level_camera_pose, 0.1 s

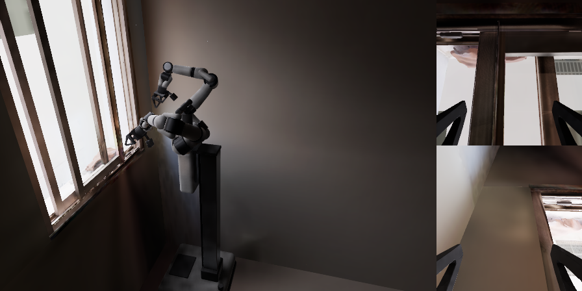R -394 675 1933, -29 95 12, -27 5 -96, 89. L -514 789 1610, -68 71 18, -27 -1 -96, 88. Camera 1017, 0 45 89, 100 0 0
R401669733471595512473505404089 L371697652432571518473499404088

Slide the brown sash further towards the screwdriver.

L372697651431571518474500403090
